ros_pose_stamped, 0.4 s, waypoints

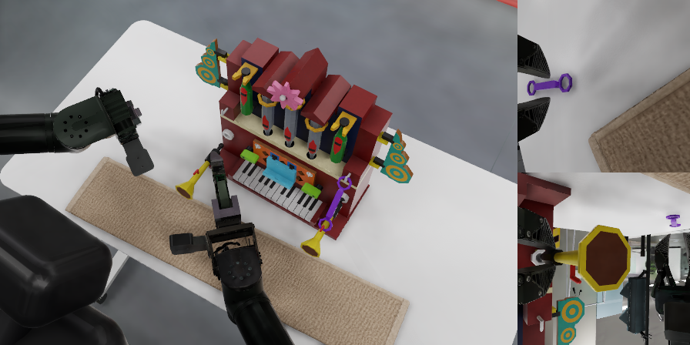R 523 91 99, 74 68 1, -1 0 100, 18. L 506 350 56, 31 42 -85, -84 54 -4, 26. Camera 5 -327 1204, 42 25 -87, 51 -86 0
right_pose: {position: {x: 0.5232, y: 0.0915, z: 0.0987}, orientation: {x: 0.282, y: 0.645, z: 0.650, w: 0.288}}
right_gripper: {position: 0.0178}
left_pose: {position: {x: 0.5063, y: 0.3505, z: 0.0561}, orientation: {x: -0.468, y: 0.841, z: 0.113, w: 0.246}}
left_gripper: {position: 0.0256}

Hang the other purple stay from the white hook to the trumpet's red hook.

right_pose: {position: {x: 0.5232, y: 0.0918, z: 0.0990}, orientation: {x: 0.281, y: 0.644, z: 0.650, w: 0.288}}
right_gripper: {position: 0.0053}
left_pose: {position: {x: 0.5337, y: 0.3862, z: 0.0464}, orientation: {x: -0.500, y: 0.826, z: 0.136, w: 0.220}}
left_gripper: {position: 0.0269}
